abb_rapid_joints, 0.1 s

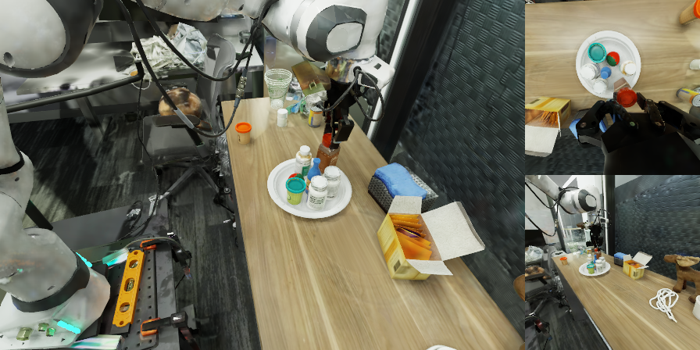R joints 3 22 10 -94 -3 115 21, 650 135 132, -1 2 -100, 14 99 2, 43. Camera 341 -361 549, 19 69 -69, 97 -26 0
MoveAbsJ [2.7,21.8,10.1,-93.5,-3.2,115.3,21.3], vmax, fine, tool0;
g_MoveTo 43.5;

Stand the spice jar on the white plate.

MoveAbsJ [2.9,21.2,10.0,-94.1,-4.7,115.6,23.1], vmax, fine, tool0;
g_MoveTo 4.3;
